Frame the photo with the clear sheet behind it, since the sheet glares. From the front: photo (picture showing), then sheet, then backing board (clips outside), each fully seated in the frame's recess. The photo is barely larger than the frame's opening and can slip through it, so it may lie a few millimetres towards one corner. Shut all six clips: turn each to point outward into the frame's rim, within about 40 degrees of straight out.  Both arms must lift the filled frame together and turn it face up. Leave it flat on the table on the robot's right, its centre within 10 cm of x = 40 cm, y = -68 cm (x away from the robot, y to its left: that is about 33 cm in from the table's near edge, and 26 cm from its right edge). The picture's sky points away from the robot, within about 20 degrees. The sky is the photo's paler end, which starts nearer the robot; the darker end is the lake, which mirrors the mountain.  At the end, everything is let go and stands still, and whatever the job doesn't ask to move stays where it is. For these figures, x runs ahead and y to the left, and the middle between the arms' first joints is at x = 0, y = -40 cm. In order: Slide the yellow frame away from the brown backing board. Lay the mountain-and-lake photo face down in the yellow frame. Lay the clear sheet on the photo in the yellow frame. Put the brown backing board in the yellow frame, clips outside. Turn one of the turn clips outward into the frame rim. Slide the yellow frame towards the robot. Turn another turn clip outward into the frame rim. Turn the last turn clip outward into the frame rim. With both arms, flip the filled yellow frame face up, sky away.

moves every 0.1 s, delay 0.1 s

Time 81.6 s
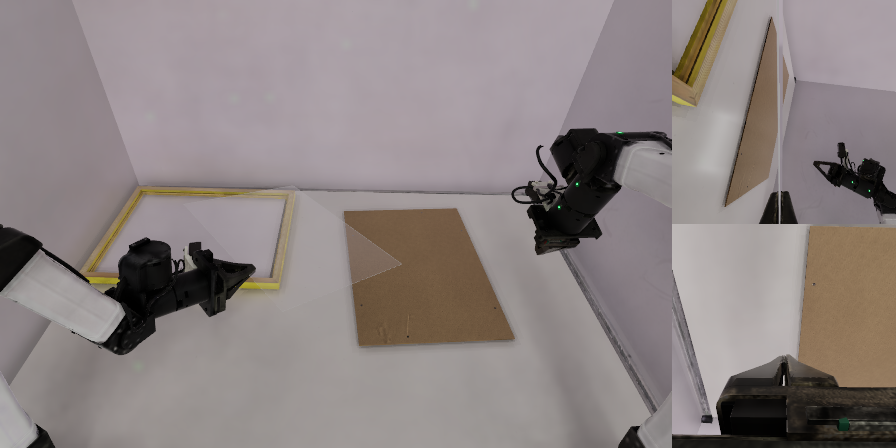C541 R606632391496597524401499489000 L471642385571526565515404522002

R509486517507507500500 L472490514501468496498
R502488513506503500500 L469490517502466496498
R500488511505502499500 L467490518502466496498
R500489509505501499500 L466491519502465496498
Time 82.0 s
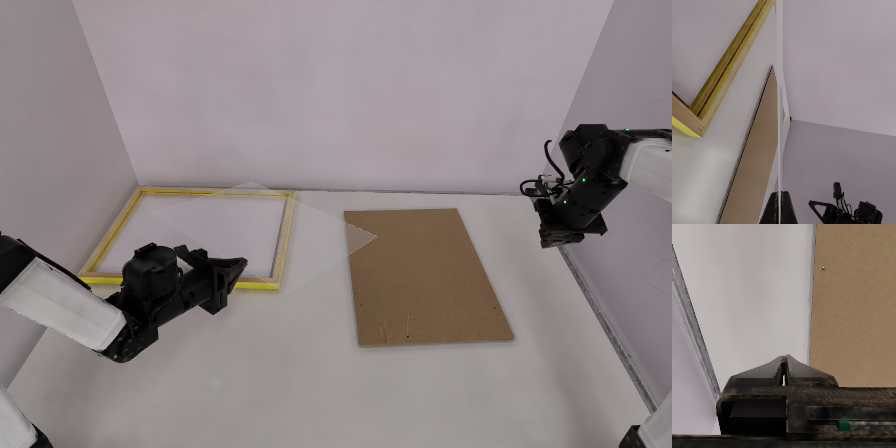C541 R609631393497596527400498494000 L465641389552527581510404525002

R501489509505501499500 L466490521502465495498
R501490508504501499500 L467489524502465495498
R501492506503501499500 L469490527502465495498
R501496503 L475495520501473496498
